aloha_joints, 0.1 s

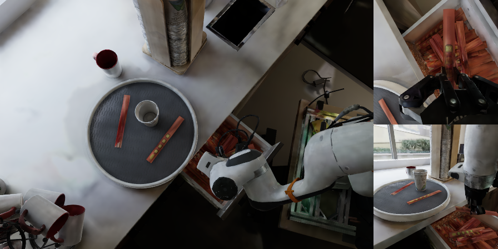R joints 16 -1 6 -142 -26 128 10, 417 96 36, -1 -38 -93, -50 80 -32, 17. Camera 524 262 1131, 6 -23 -97, -97 -26 0
[0.274, -0.025, 0.109, -2.472, -0.462, 2.236, 0.178, 0.20]

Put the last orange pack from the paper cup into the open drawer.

[0.287, 0.070, 0.121, -2.479, -0.564, 2.312, 0.202, 0.00]
